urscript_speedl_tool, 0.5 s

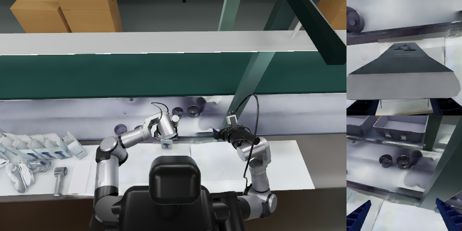R 286 976 550, -26 59 77, 95 2 30, 103. L -24 1091 535, 1 96 27, 100 0 -5, 69. Camera 1321, 1 84 54, 100 -2 0

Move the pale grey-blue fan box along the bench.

speedl(in_tool([0.000, 0.000, 0.000, 0.00, 0.00, 0.00]), a=5) # right
rq_move(0) # right
speedl(in_tool([-0.071, 0.123, 0.002, 0.00, -0.23, 0.00]), a=5) # left
rq_move(96) # left
